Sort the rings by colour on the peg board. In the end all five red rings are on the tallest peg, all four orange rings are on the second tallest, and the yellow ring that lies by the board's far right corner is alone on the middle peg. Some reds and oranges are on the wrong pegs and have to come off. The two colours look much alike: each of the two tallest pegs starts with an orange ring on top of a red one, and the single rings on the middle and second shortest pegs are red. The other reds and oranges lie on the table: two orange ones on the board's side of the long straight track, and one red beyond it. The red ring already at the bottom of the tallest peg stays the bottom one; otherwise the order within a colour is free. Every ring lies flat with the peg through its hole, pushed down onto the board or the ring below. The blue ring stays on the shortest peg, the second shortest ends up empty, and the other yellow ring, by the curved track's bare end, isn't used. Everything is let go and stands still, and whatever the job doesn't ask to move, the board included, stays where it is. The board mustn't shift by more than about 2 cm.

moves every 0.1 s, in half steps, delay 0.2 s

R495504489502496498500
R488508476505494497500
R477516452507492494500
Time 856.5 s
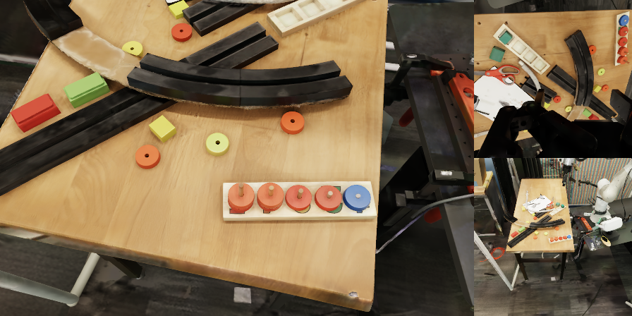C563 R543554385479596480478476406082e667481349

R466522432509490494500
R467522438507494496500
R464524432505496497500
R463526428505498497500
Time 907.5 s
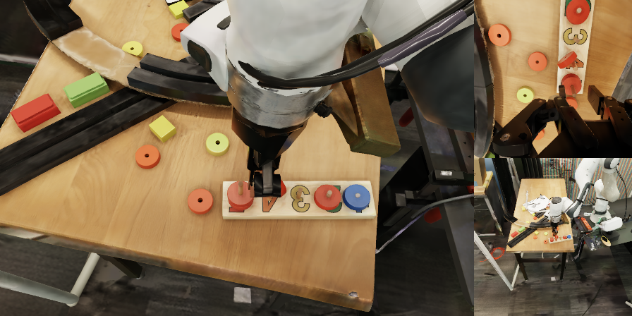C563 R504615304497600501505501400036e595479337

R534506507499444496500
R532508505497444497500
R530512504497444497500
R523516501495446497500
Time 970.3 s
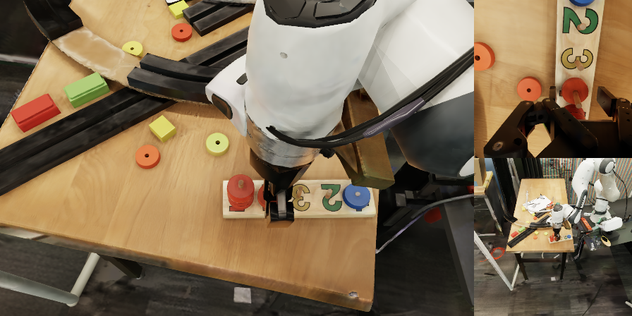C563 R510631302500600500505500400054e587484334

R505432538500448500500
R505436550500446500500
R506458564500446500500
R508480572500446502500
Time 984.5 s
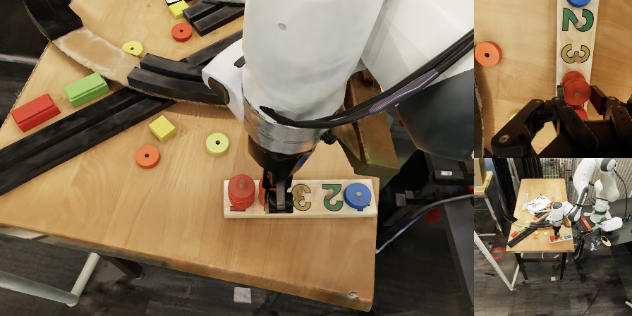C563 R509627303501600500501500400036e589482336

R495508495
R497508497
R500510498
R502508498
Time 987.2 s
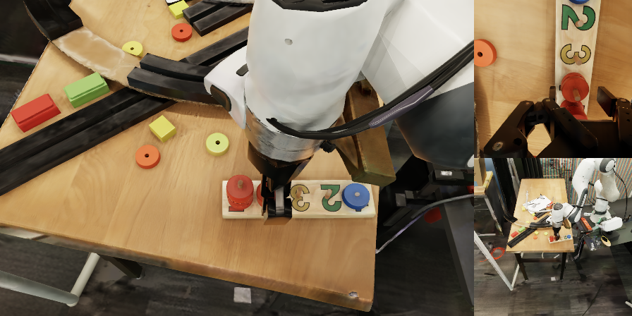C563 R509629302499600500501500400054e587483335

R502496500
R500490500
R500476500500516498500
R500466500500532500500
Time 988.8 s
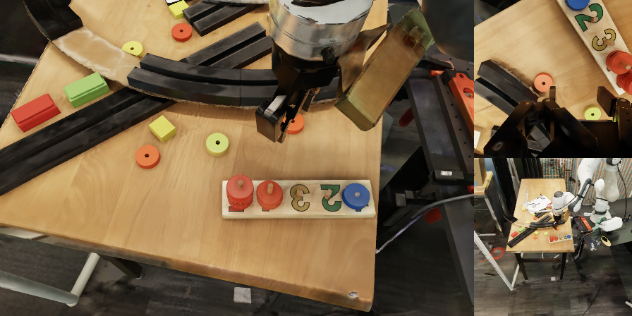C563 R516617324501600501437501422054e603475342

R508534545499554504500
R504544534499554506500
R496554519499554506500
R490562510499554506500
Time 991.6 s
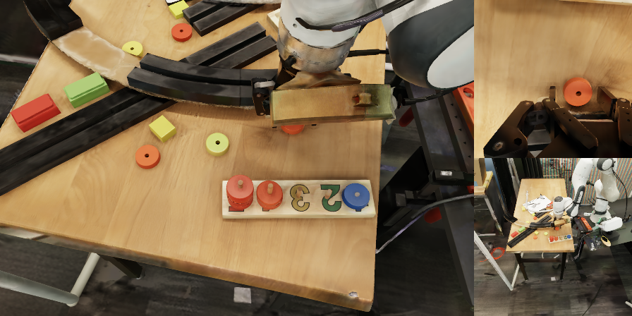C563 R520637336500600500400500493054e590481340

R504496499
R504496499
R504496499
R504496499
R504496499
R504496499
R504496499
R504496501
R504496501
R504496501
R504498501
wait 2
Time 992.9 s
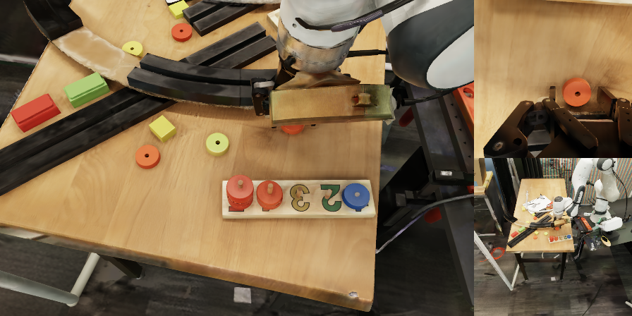C563 R520637335500600500400500494054e590481340

hold
hold
hold
R498500500500500500466
R498500500500500500466
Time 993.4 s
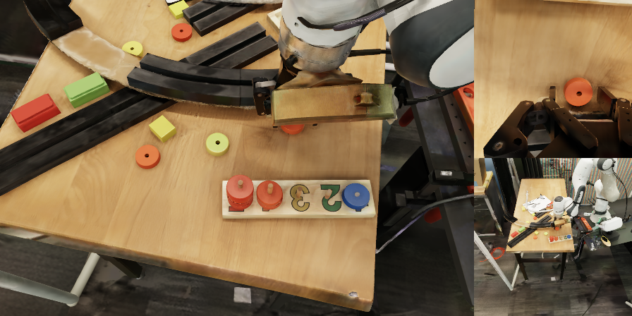C563 R520636335500600500400500494054e590481340

R498500500500500500468
R498500500500500500479
R498500500500500500483
R498500500500500500483
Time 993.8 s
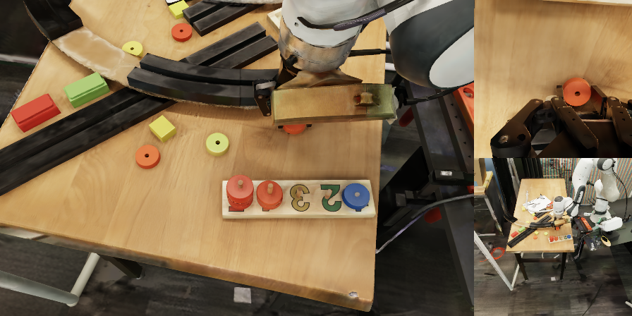C563 R520636335500600500400500494037e590481340

R498500500500500500483
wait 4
R499500496
R500498492
R499498488
R501496485
R501492485
R499488488
R502482489
R503474493
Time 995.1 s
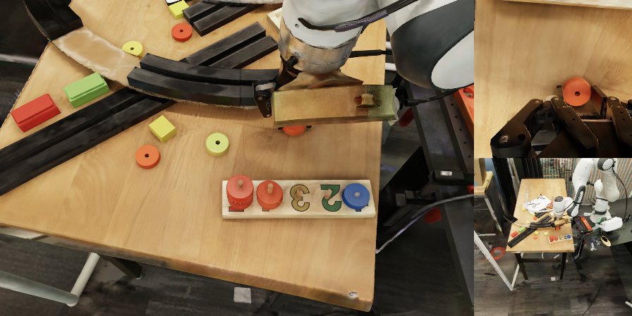C563 R520636335499600500400499493037e591481340

R505464495
R509456494
R509448496
R512444497
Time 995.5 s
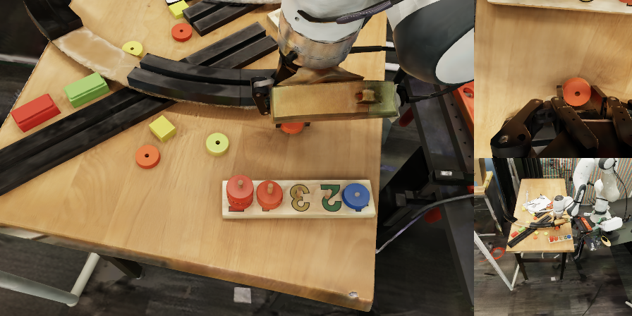C563 R519633334498600500400498493037e593480341

R512444497502486498490
R513448495502470498490
R511454487503456497490
R508460480503448497490
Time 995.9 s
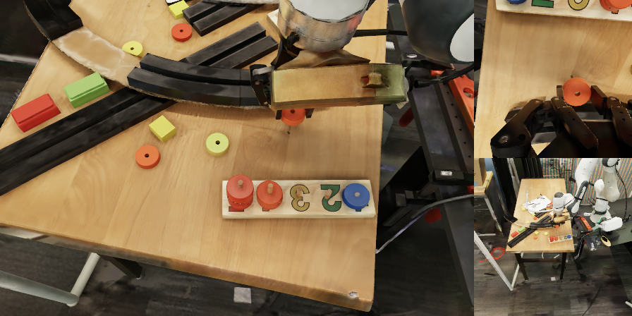C563 R518625333498600499400498491037e599477342

R502466465503444497490
R497470451505442497490
R491476441505442497490
R485482436505442497490
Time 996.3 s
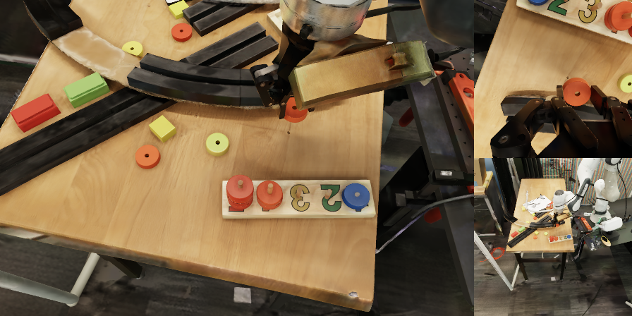C563 R518620330498600498405497468037e604475343

R481488437505442497490
R480494439505442497490
R479502443505442495490
R477508446505442495490
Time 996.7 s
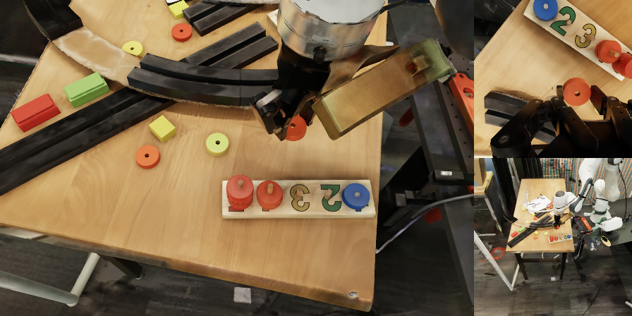C563 R516616320497600498418497443037e604475341

R478514450505444495490
R479518452505444495490
R480522455505444495490
R482524459505444497490
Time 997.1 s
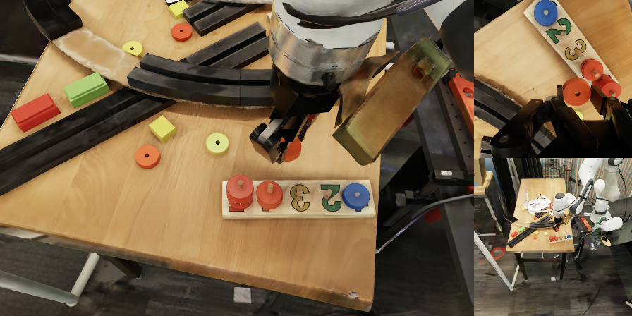C563 R513615312498600498437497423037e603476339

R485522471505458497490
R486524476505458497490
R487524478505458497490
R488522482505464497490
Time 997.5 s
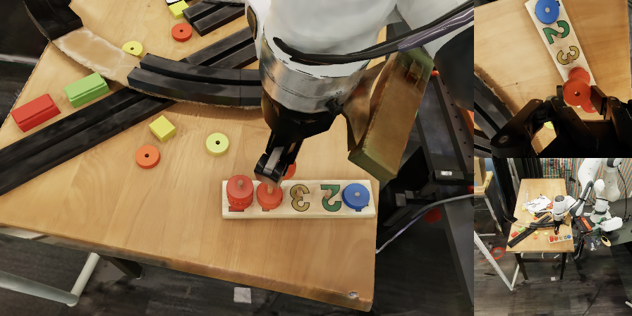C563 R512616306498600498457497410037e599477337

R489526488505462497490
R490528494506456499490
R491526498506462499490
R491526498504458499490
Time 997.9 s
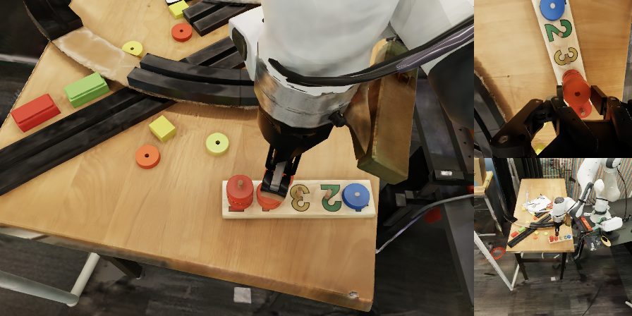C563 R511618303499600498474498404037e597478336

R489526498504454499490
R487526499502462500490
R487524499502476502490
R487520499502486502490
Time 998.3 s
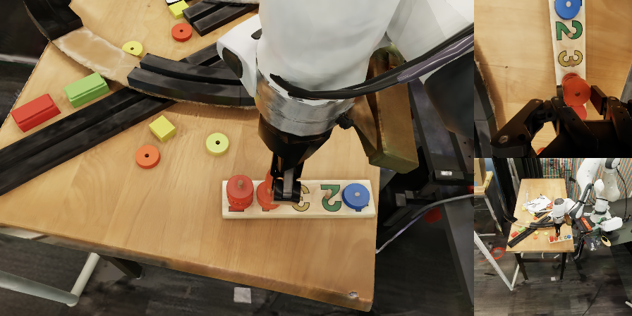C563 R512619303500600499493499400037e596479336

R487518499502492502490
R487516497502494502490
R487514499502494502490
R487514499502494502490
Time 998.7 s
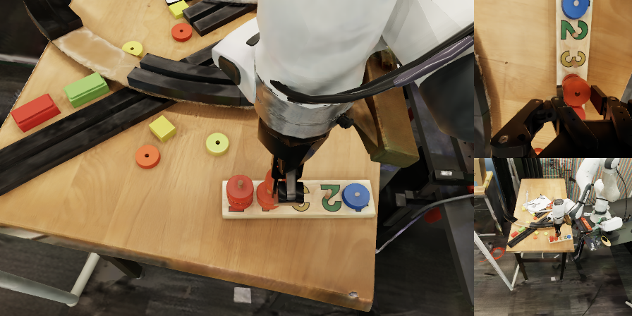C563 R512621303501600499499499400037e595479336

R489514498
R491510498
R496506499
hold
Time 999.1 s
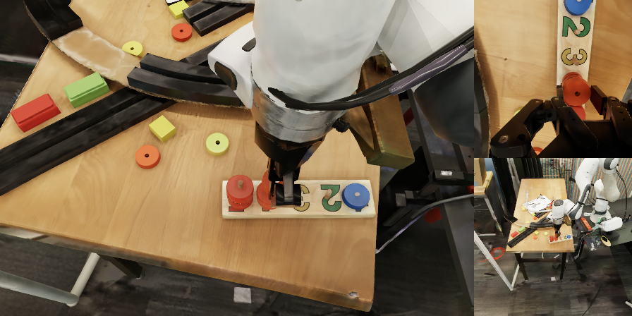C563 R511622303500600500501500400037e594480336

hold
R502496500
R502496500
R502496502
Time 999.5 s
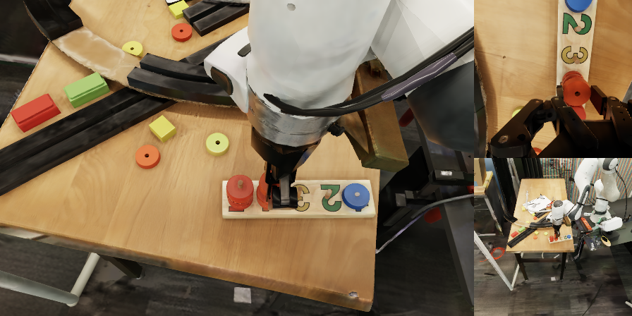C563 R510623303500600500502500400037e592480336

R502496502
R502496502
R502496502
R502496502
R502496502
R502496502
R502496502
R502498502
R504498501
R504500501
R504500501
R504500501
R500500502
R498502500
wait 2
R496504501
R496504501
R496506501
R496506501
R496508501
R498508500
R498510498
R498510498
R498510498
R496510499
R496512499
R496510499
R496510499
R493510497
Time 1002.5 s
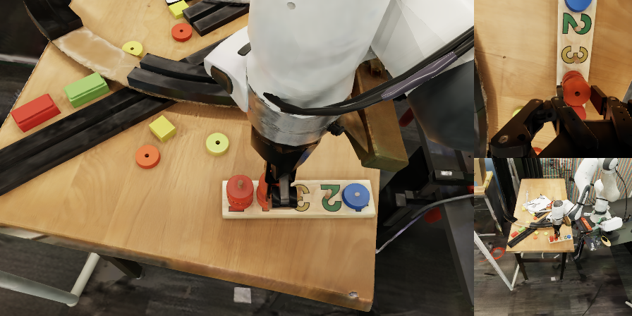C563 R510623303500600500501500400037e592480336

R493512497
R493514497
R493518497
R491520496
R491514496
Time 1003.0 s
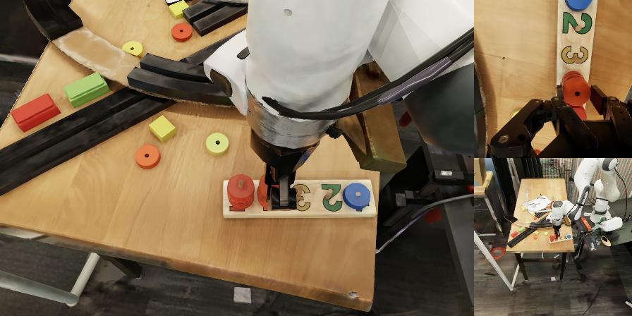C563 R510624303501600500501500400037e591481335

R493514495
R495514497
R495512497
R493508497
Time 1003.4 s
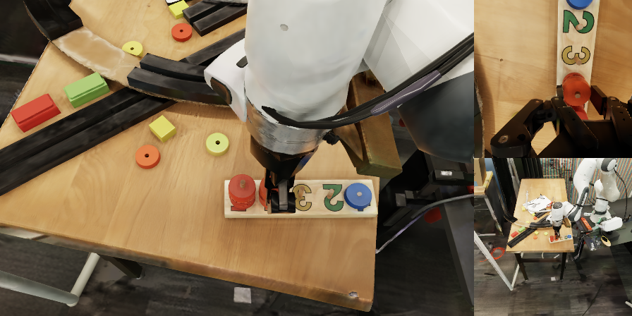C563 R510627303501600500501500400037e590482335

R493504497
R493500497
R493500497
R493500497
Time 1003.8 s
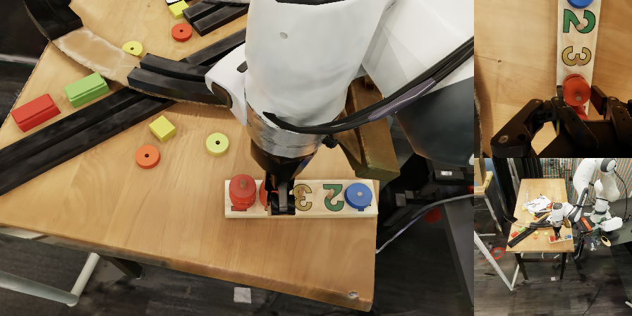C563 R510628303501600500501500400037e589483335

R495500497
R497500497
hold
hold
hold
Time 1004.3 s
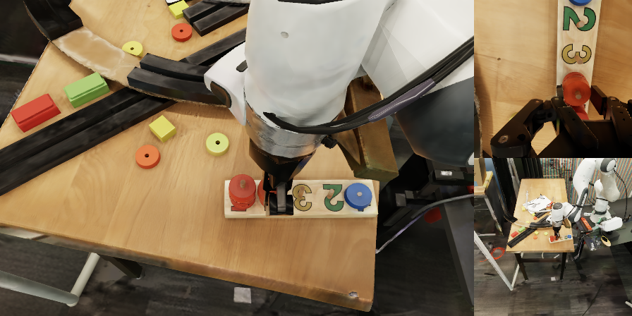C563 R510628303500600500501500400037e589483335

hold
hold
hold
R500500500500500500517
R500500500500500500517
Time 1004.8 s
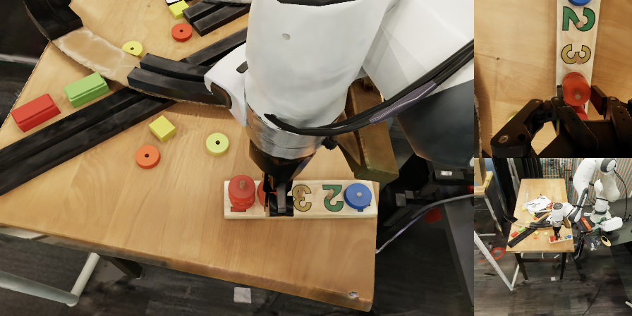C563 R509628303500600500501500400037e589483334

R500500500500500500517
R500500500500500500509
hold
hold
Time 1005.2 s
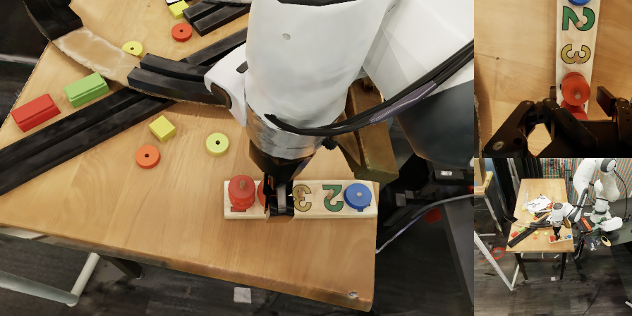C563 R509628303500600500501500400054e589483334

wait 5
R500486502
R500472502
R481448508500484500500
R465426516500468500500
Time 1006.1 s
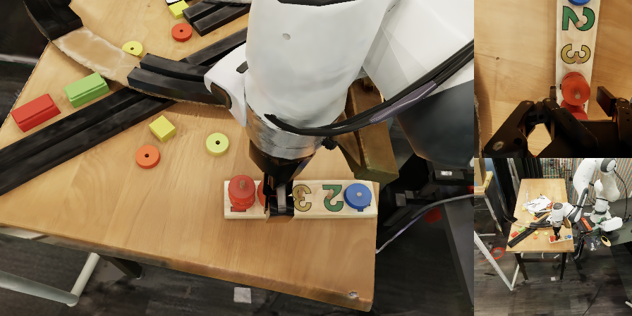C563 R509628303500600500501500400053e589482334

R445426529502460498500
R431436540501458496500
R423452542501458496500
R446470531499468494500
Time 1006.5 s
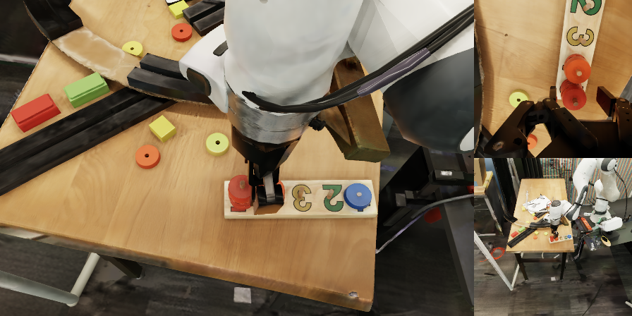C563 R502621304497600500513501401053e590482336

R442488526499468494500
R437498523498466492500
R423502524498462492500
R438504516498470492500
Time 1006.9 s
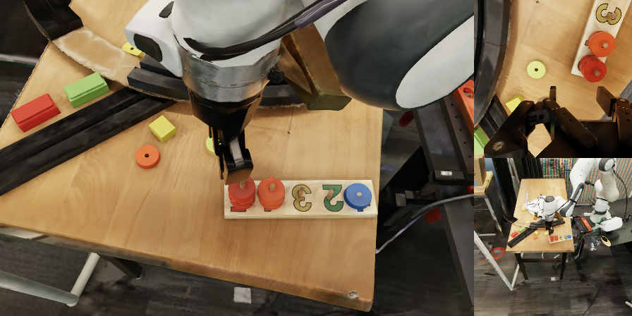C563 R492615310496600501528502404053e588483338

R432510518498468492500
R428516518498466492500
R419518523498462492500
R435516519499470494500
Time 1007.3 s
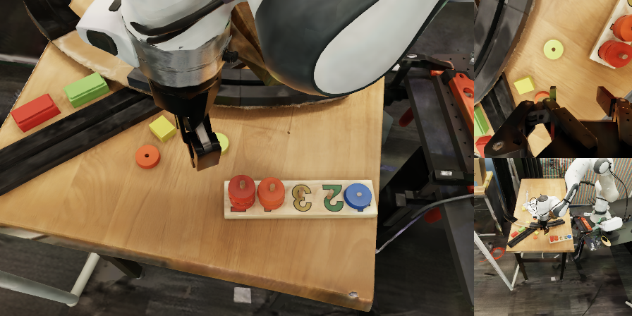C563 R482616314497600501541502409053e581487339

R437528519499466494500
R436540517499460494500
R442542513496460493500
R455552508496460493500
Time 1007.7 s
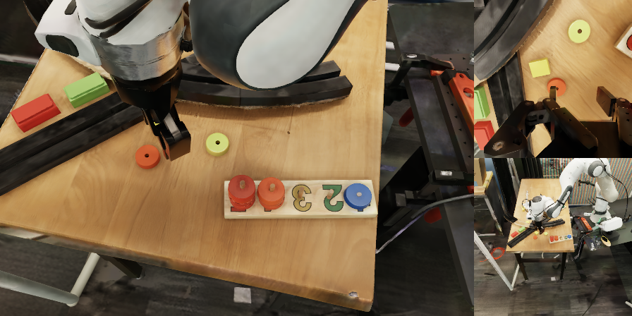C563 R472619318497600502553503415053e574493340

R468554503497460495500
R481552498497462495500
R488538494497468495500
R490528492495478497500
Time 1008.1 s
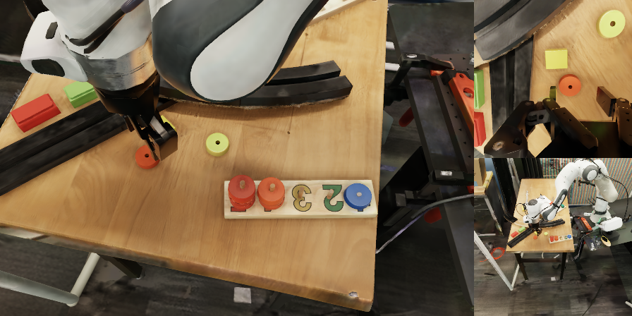C563 R466627321498600502567502426053e567499341

R490522494496486499500
R492518494496490499500
R492518494496492501500
R492516494496492501500
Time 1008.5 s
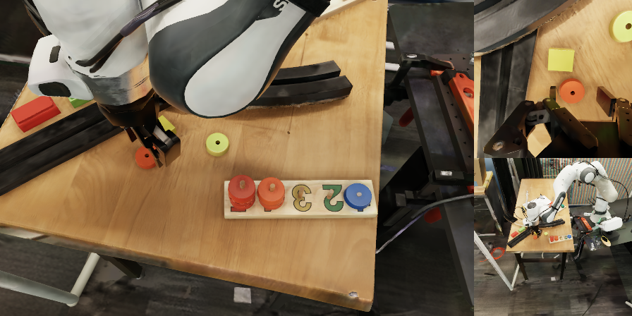C563 R466632321500600502573501432053e564503341

R492516494494494501500
R492516494494494501500
R492512494494494501500
R493506495496494499500
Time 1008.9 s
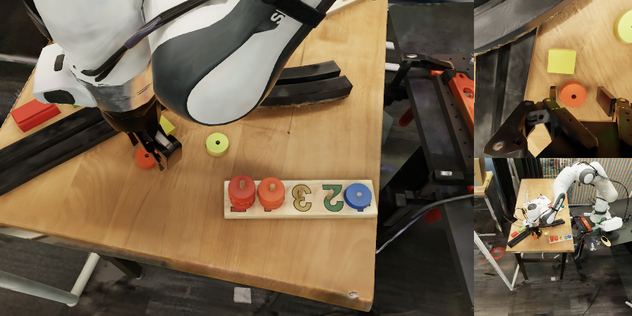C563 R465635321500600502573502432053e563505341

R493502495496494499500
R493498495496494501500
R493496495496494499500
R495496495496494499500
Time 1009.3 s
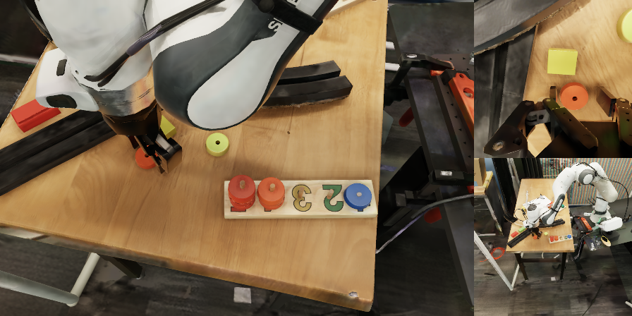C563 R465637321500600502573501432053e562506341

R495498497496496499500
R500498498
hold
R503500497
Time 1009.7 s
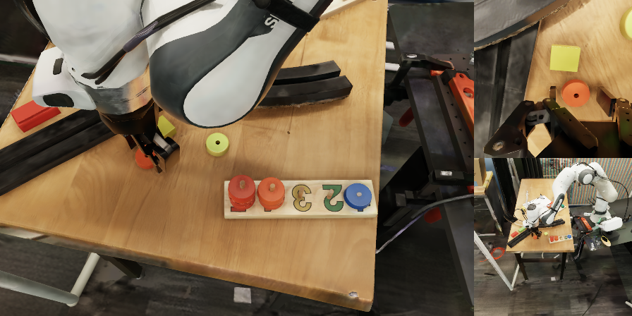C563 R464636320499600501575501434053e562506342

R503500495
R503500497
R503500497
hold
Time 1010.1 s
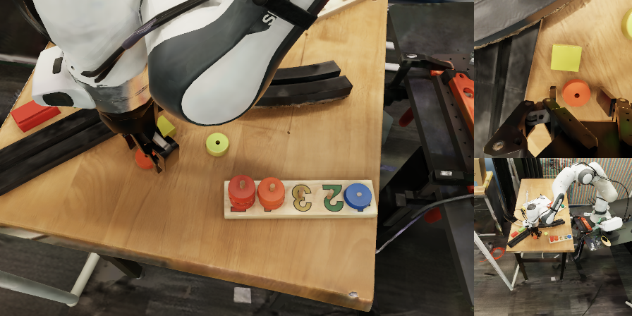C563 R464637320499600500575501434053e561506343

hold
hold
hold
R500498500500500500466
